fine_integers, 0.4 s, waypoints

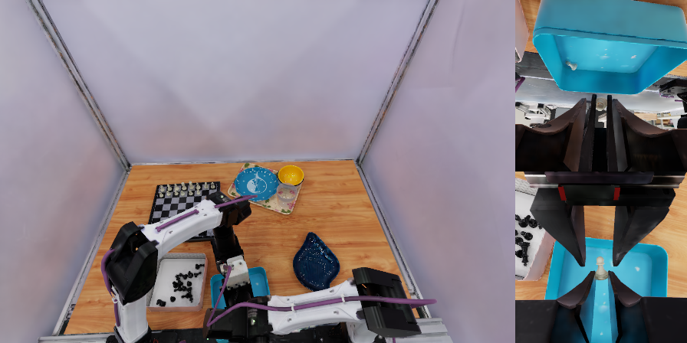R 130 29 118, 83 22 -51, 26 -97 1, 15. L 161 40 122, -33 -8 -94, 27 -96 -1, 30. Camera -108 -16 886, 67 -4 -74, -4 -100 1
12987,2931,11811,-26087,-3526,-14803,1458,16064,4026,12233,30316,4142,-5330,3026

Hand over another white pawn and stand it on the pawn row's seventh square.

13013,2936,11828,-26149,-3355,-14795,860,16026,3969,12321,30327,4101,-5413,2732
